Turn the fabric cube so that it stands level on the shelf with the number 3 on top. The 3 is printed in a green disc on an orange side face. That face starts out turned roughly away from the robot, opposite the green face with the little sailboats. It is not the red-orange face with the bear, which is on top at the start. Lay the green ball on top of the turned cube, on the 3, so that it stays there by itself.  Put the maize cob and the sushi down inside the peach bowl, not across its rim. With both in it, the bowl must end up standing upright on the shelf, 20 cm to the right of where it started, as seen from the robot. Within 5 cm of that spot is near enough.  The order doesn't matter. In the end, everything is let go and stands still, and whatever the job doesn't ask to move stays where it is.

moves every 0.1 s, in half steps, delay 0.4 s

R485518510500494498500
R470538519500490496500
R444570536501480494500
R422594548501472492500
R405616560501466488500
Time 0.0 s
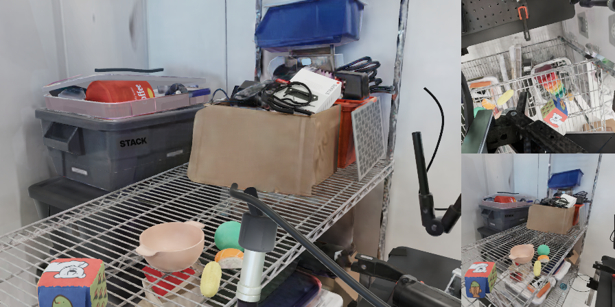C516 R511498357487599497428488432088e632427319

R392626569502462486500
R381628574502460484500
R375628575500460486500
R371628577500460486500
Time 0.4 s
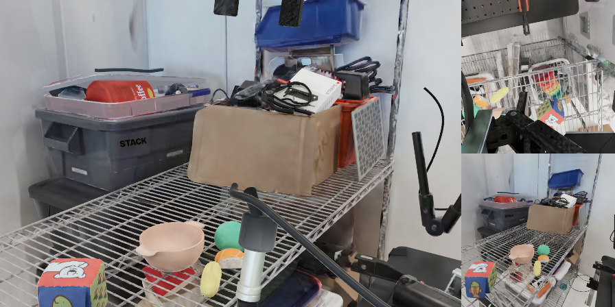C516 R505507361489599496434489426088e624424324

R371628579500460486500
R371628581500460486500
R369628580499460488500
R368628582499460488500
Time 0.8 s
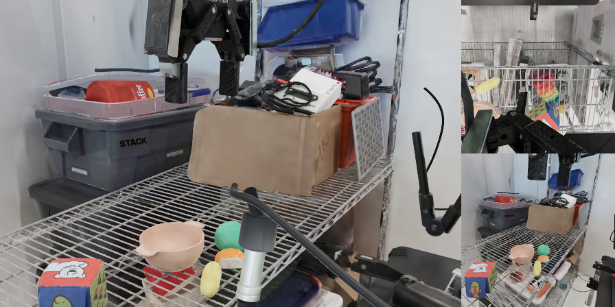C516 R491526370496600496448494415088e601422337

R368628582499460488500
R368630584501460488500
R370630583501460488500
R375628579502460486500
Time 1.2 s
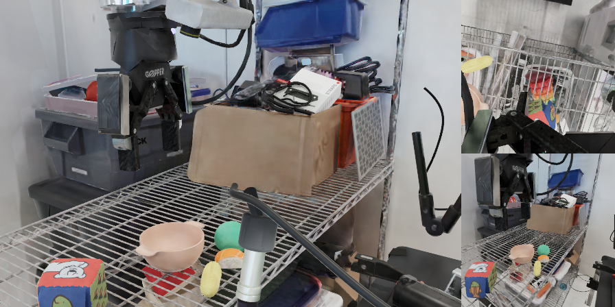C516 R475546379504600496465497406088e577429352

R377626577502460484500
R388610568502464486500
R397596563501470488500
R418570551503476490500
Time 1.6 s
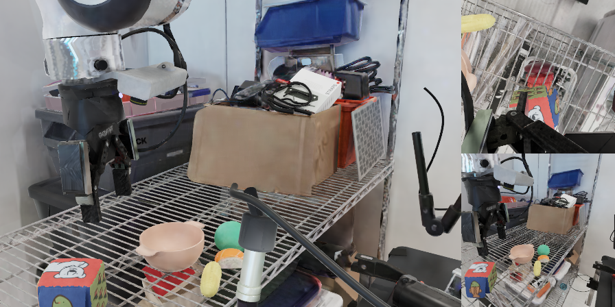C516 R459565390509600497483499401088e557445364

R435546543503482492500
R456522531504488496500
R471504523504492496500
R484494518504494496500
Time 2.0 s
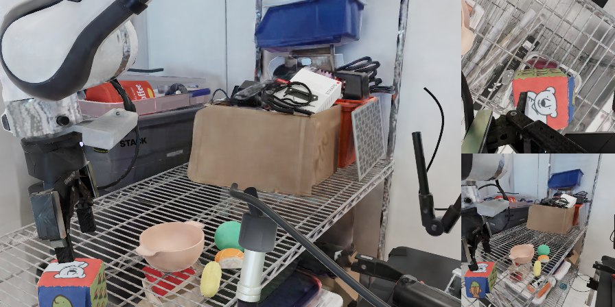C516 R446582398515599498499498400088e542466369

R490488515504496496500
R495488513504496496500
R497492512504496496500
R497494510
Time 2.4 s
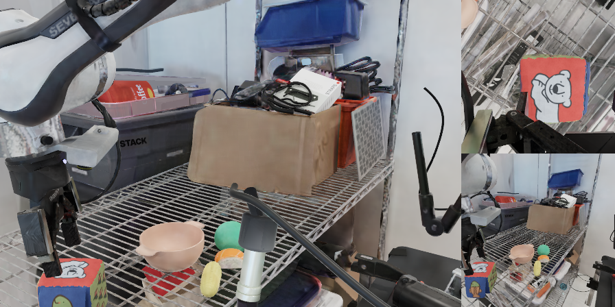C516 R440588400516599499504498400088e537478370

R497498506
hold
hold
hold
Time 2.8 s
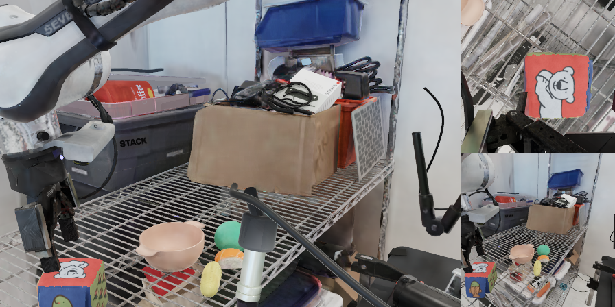C516 R439587402517599500505499400088e536480370

hold
hold
hold
R501514506498502500500
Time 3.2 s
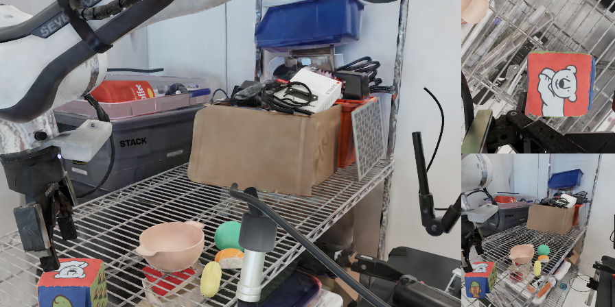C516 R439587402518598501506500400088e536481369

R501528512498506500500
R501540512
R499548508498506502500
R498548504
R494546501
R492540501499504506500
R492536501499504506500
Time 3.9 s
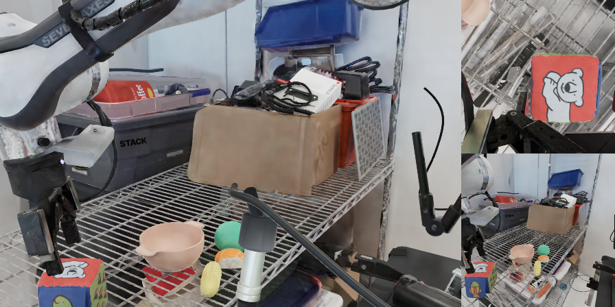C516 R440590404519598501505500400088e535483370

R490524501499504506460
R490514503500504504460
R490506503500504504460
R490504501500504504460
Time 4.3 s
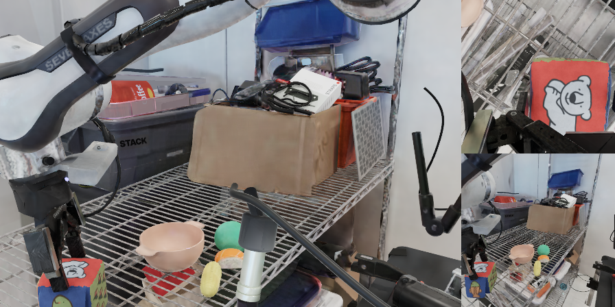C516 R441596404520598501505500400088e534487370

R494506499500504504460
R494508499500504504460
R494482499500504504460
R494458499499504506490
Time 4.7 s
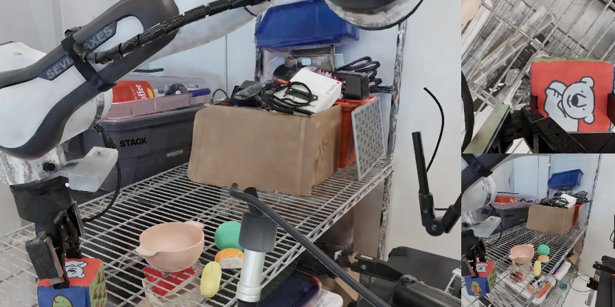C516 R440598404519598501504500400069e534488370

R496448498500504522490
R498444496498502536490
R511456491495502550490
R528468483492502559490
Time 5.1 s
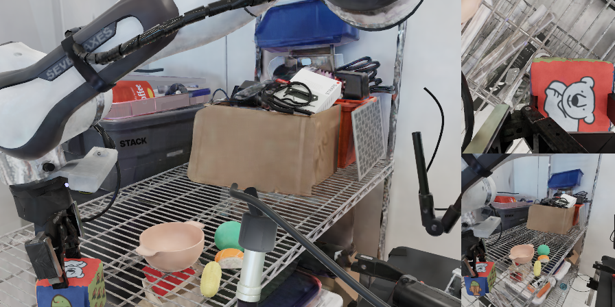C516 R440598404518598501504500400069e535487371

R541476476491502563490
R549482471491500565490
R552482467491498565490
R548480467493496566490
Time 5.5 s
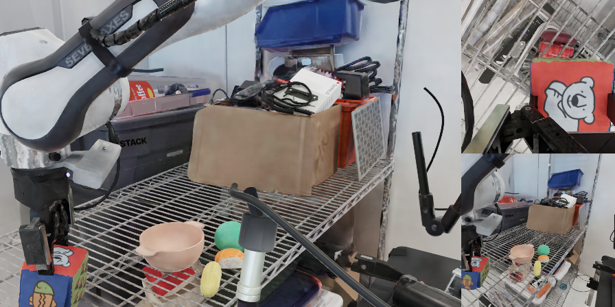C516 R432594407498600503504503400069e538479373

R541480470495496566490
R535480474495498564490
R525492477496498556490
R516504480499496550490
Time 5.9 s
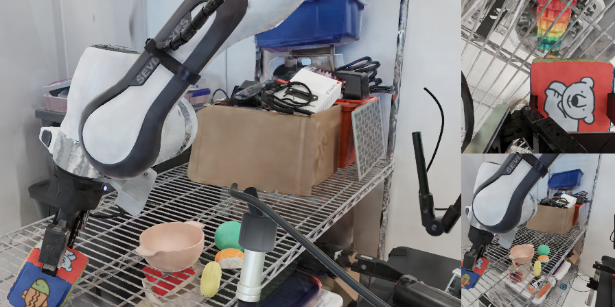C516 R432594408462593500502501400069e547470382

R508514481498496534490
R502520482500496522490
R498508484501496512490
R494496483501496506490
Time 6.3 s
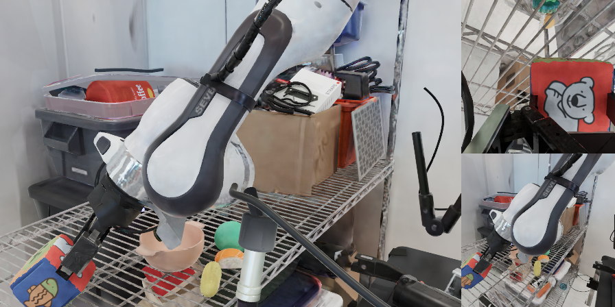C516 R436594406436577499501500400069e555474393

R496492483
R498492486
R498494486
R498494486
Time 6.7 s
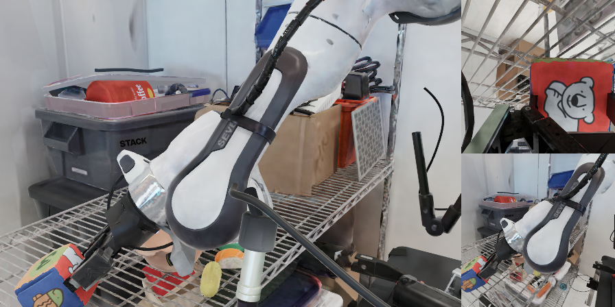C516 R437598406428569499501500400069e558482400

R499494488
R501496490
R503496494
R504498496
R506498499
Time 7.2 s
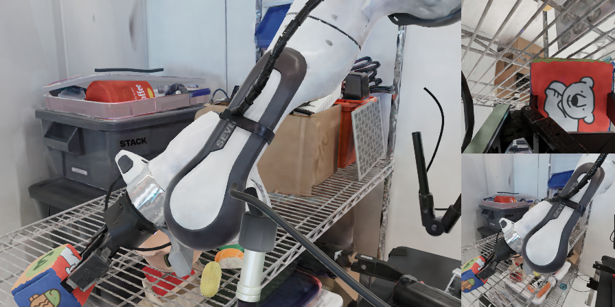C516 R437597405427569498502500400069e558482400

R506498499
R504496500
R504496500
R504496502
R504496502
R504496502
R502496502
hold
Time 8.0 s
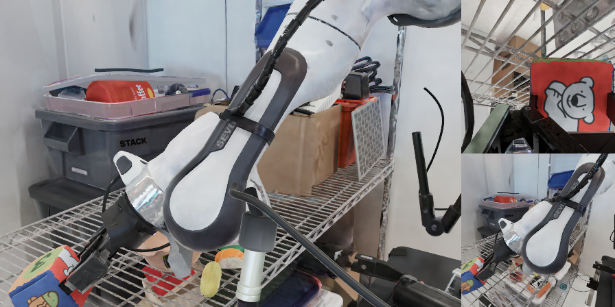C516 R436597404427568498503500400069e558483400

hold
hold
R500498500500500500514
R500498500500500500506
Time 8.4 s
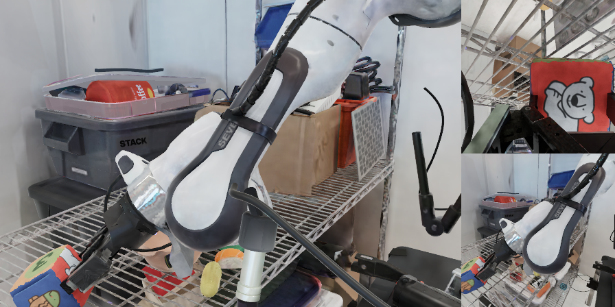C516 R437597404427568498503500400069e558482400

R500500500500500500506
hold
R514512500
R530524501
R540538502
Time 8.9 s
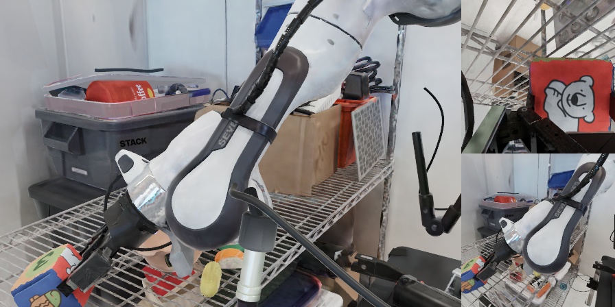C516 R437597404427568498503500400074e558482400

R546548503
R538548504
R526544503
R512532501500500502514
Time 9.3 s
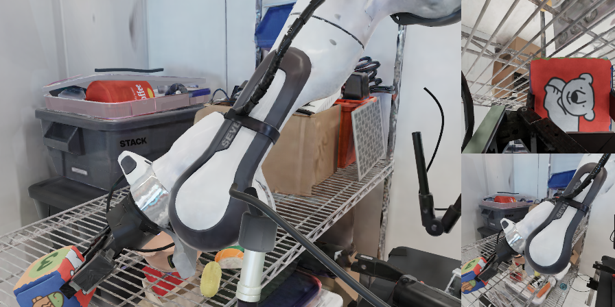C516 R439598404427568497503500400074e559482400

R502522502500500502514
R498514502502500502512
R496512504
R512496503
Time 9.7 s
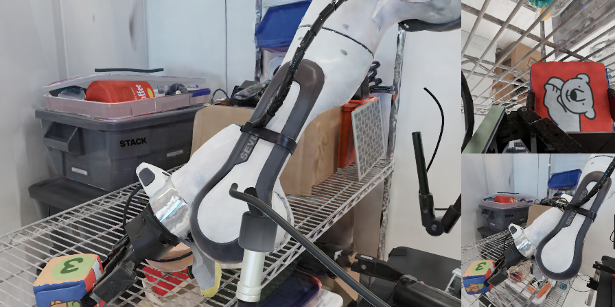C516 R445603404428569497503499400075e561484403

R530480503
R560454504
R584428505
R607422530505488487500
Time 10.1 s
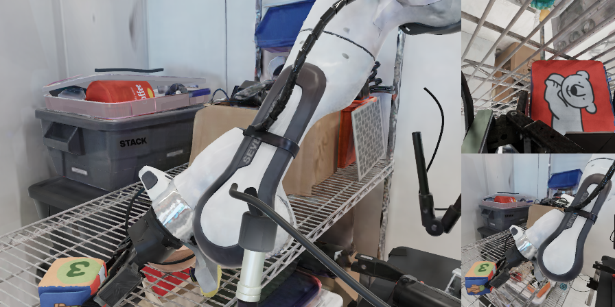C516 R446603404427569497503499400088e562484403

R623426552511474475500e627386518
R624450578516462462500e637400519
R621468594521456454500
R606482596523452452500
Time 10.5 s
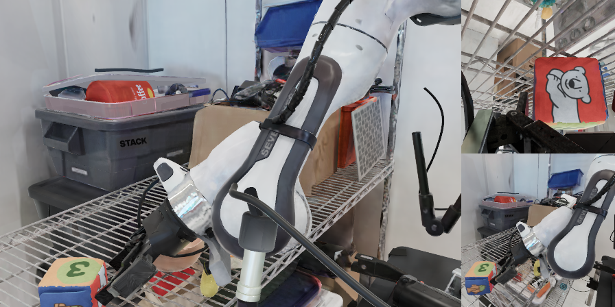C516 R452598405426567498504501400088e567480405

R591492590523448454500e578468506
R578496593523448454500e552484506
R569500602523448456500
R567502610523450456500
